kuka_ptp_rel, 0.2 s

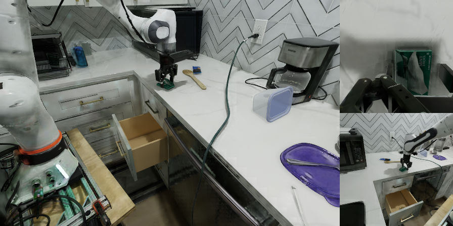R joints -10 14 13 -116 -3 130 -90, 589 28 18, -1 0 -100, -100 -7 1, 68. Camera 37 -609 404, 55 62 -56, 74 -67 -1

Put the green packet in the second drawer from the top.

PTP_REL {A1 0.01, A2 0.07, A3 -0.03, A4 -0.18, A5 -0.01, A6 0.25, A7 -0.01}
GRIP(68.0)
